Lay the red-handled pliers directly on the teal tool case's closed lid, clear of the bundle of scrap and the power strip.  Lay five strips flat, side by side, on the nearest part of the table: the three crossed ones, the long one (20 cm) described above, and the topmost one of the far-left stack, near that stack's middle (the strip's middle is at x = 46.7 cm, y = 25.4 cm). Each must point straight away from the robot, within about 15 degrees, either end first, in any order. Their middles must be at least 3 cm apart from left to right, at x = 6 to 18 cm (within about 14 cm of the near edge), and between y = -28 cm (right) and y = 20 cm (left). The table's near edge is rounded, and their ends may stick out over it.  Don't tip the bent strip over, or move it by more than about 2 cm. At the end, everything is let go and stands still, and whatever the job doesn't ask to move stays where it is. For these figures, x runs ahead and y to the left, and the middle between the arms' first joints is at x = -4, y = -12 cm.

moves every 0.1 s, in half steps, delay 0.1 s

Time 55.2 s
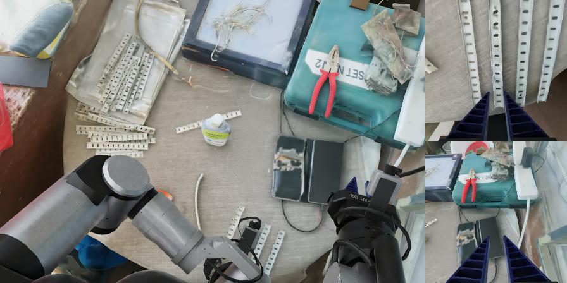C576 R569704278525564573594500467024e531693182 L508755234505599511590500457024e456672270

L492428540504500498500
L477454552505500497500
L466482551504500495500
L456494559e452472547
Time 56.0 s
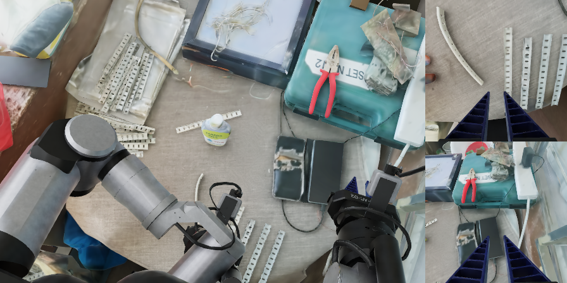C576 R569704278525564573594500467024e531693182 L498743252508598516590500457024e445663284

L471498535
L470500533502500499500
L466498547504500498500
L456498559505498497500
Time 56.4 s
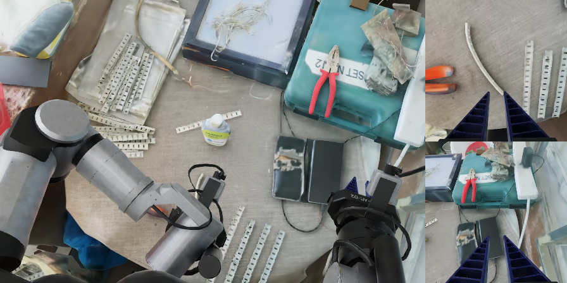C576 R569704278525564573594500467024e531693182 L490743262509598519591500458024e435659288

L471498535
L469500536504500498500
L463498546
L452500556504498500500
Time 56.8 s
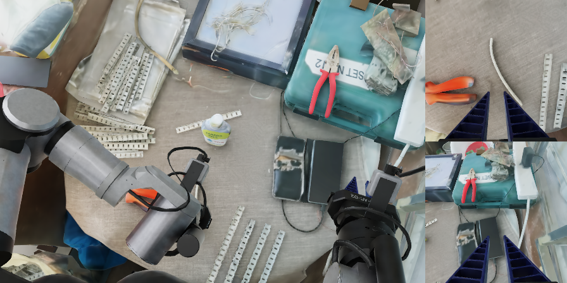C576 R569704278525564573594500467024e531693182 L483743272511597522591499458024e424655291

L471498535e456494498
L474500536504500498500e455494496
L468498550504498495500
L458498562505498497500
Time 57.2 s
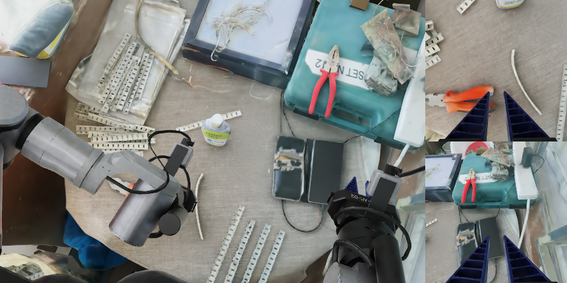C576 R569704278525564573594500467024e531693182 L476743281511596525591500459024e414652292

L475498538
L479498542504498498500
L473498557505498497500
L463498568506498499500
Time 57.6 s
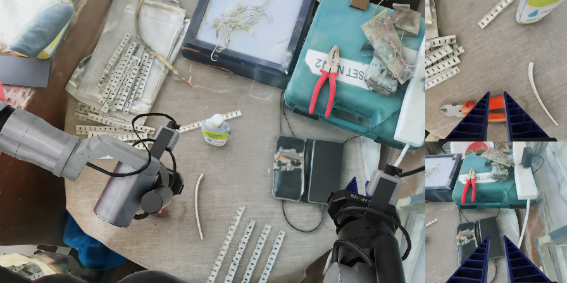C576 R569704278525564573594500467024e531693182 L470743291513595527591500459024e406647292

L476498546
L480498549504498498500e473492491
L479498560505498497500e470490491
L470498572505496497500
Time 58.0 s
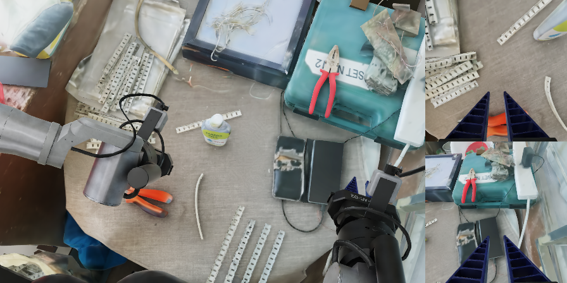C576 R569704278525564573594500467024e531693182 L464742302513594530591500459024e399643291

L482498548
L484498551504498498500
L486498561505498497500
L477496577508496498500
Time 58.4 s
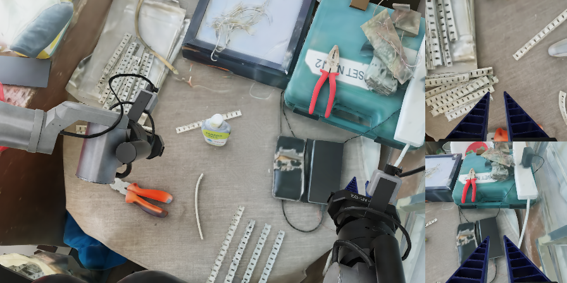C576 R569704278525564573594500467024e531693182 L460742313515593532592499460024e396640290

L486496552
L487496554504498498500
L491496565505500497500
L485494580508498498500
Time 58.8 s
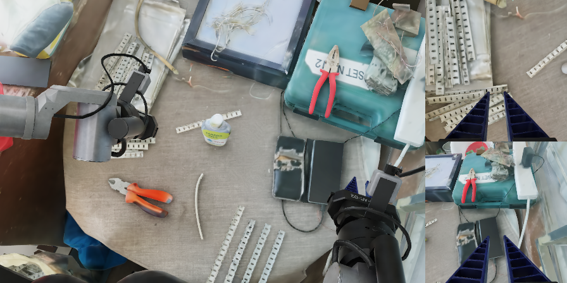C576 R569704278525564573594500467024e531693182 L457742324516592535592500461024e394639290

L490496555
L490496555504496498500
L491496565505498497500
L488494578507498496500e504512500
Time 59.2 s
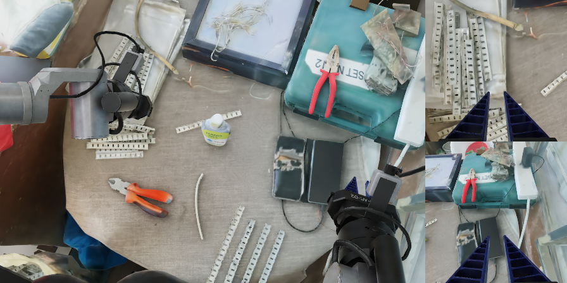C576 R569704278525564573594500467024e531693182 L454742337516591538592500462024e395638290

L493496553e504512498
L491498552504496498500
L491500561504498498500
L487494576505498497500
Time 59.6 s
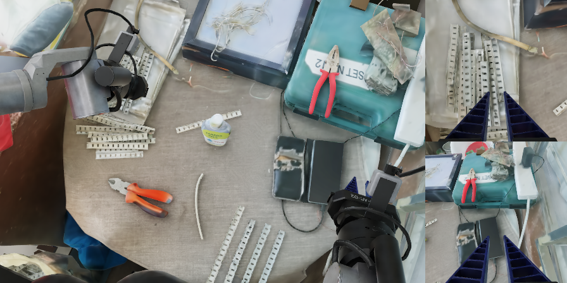C576 R569704278525564573594500467024e531693182 L451742349517590541593500462024e397640290

L492496554
L492496554505498497500
L494498557505500497500
L488496560506498499500
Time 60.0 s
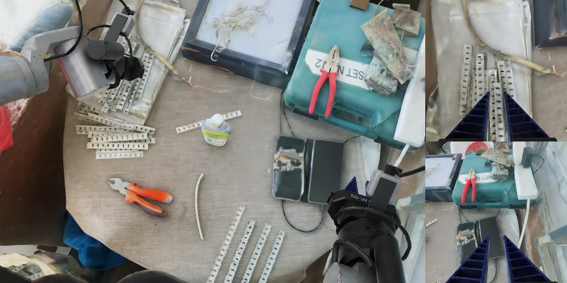C576 R569704278525564573594500467024e531693182 L449742360518588544593500463024e400641292

L495496543
L498500535504498498500
L499502532
L499502528503498496500
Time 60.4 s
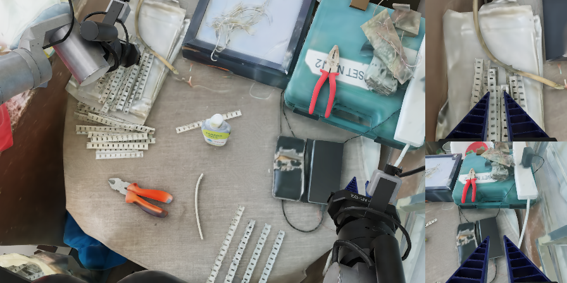C576 R569704278525564573594500467024e531693182 L447742368518587546593501463024e404643292

L499500525
L500502518
L500502513
L501506511502500499500
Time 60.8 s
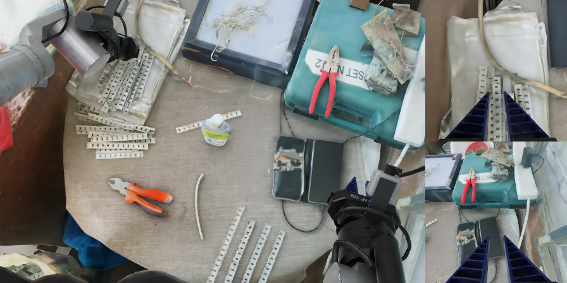C576 R569704278525564573594500467024e531693182 L446743373518586547593500464024e407646293

L502510508
L502514504502498499500
L502510504
L503504501
